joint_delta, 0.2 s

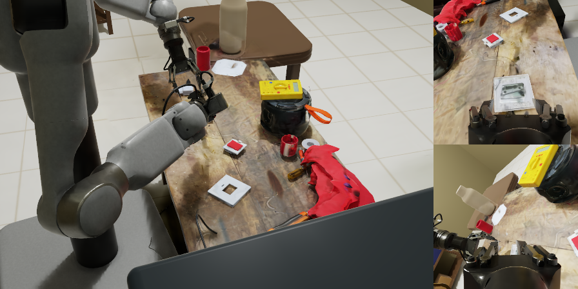R joints -70 62 -1 108 69 -26 0, 395 62 169, 51 78 -37, 31 -57 -77, 31. L joints 33 -33 22 -68 -16 -24 62, 415 267 65, 4 -70 -71, -99 8 -14, 70. Camera -45 -995 908, 32 72 -62, 92 -40 0

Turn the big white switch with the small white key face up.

R521489483491529498504502 L485482503535484517533501
